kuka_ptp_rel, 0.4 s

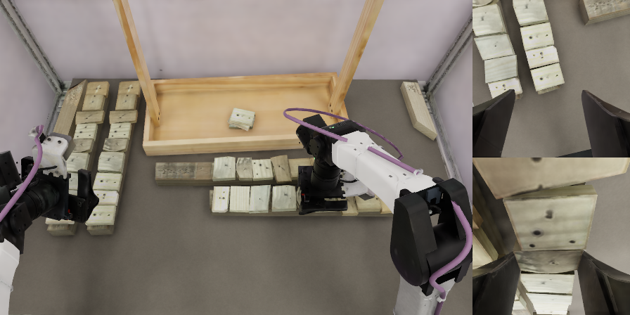R joints 21 113 86 -66 4 112, 339 -151 65, -5 -7 -100, -100 2 5, 61. L joints 18 62 55 -40 23 23, 289 343 196, 70 -18 -69, -24 -97 1, 80. Camera -20 6 875, 51 1 -86, 1 -100 -1

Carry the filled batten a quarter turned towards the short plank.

R: PTP_REL {A1 -1.59, A2 1.06, A3 11.87, A4 -10.39, A5 0.41, A6 -7.88}
R: GRIP(19.1)
L: GRIP(80.1)
